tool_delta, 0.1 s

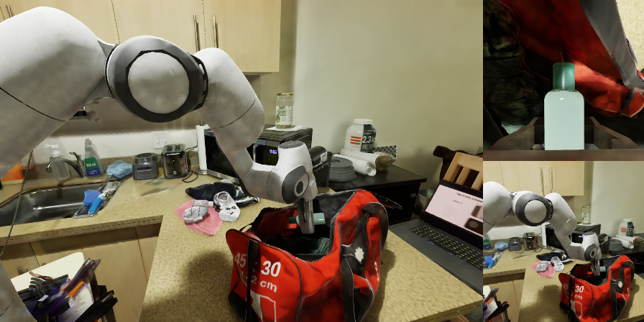R 217 419 600, 29 95 12, 23 -19 95, 39. Camera 515, -1 33 94, 100 3 0

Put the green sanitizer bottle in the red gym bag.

R506506533500496499496
